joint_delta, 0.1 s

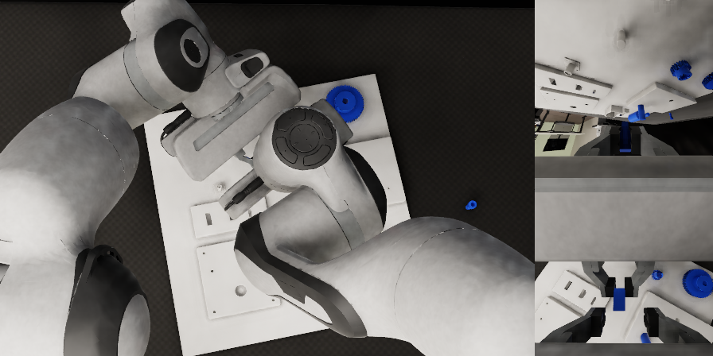R joints 14 25 12 -127 -10 158 39, 513 18 104, 11 8 -99, 64 -77 1, 41. L joints 3 48 -13 -91 -31 95 10, 533 42 93, -63 -55 -55, 65 -76 1, 11. Camera 276 35 1121, 21 0 -98, 0 -100 0

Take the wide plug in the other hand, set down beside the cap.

R467515484559528425523499 L522500523529558447544489
